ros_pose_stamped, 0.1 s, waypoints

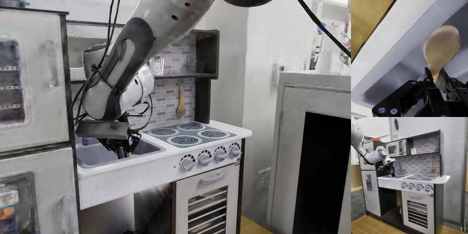R 752 152 -23, 25 -28 -93, 74 67 -1, 18. Camera -2 473 273, 81 -55 -21, -56 -83 0
pose: {position: {x: 0.7519, y: 0.1515, z: -0.0227}, orientation: {x: 0.396, y: 0.898, z: -0.080, w: 0.174}}
gripper: {position: 0.0183}

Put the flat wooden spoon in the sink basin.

pose: {position: {x: 0.7531, y: 0.1520, z: -0.0277}, orientation: {x: 0.401, y: 0.895, z: -0.081, w: 0.176}}
gripper: {position: 0.0000}
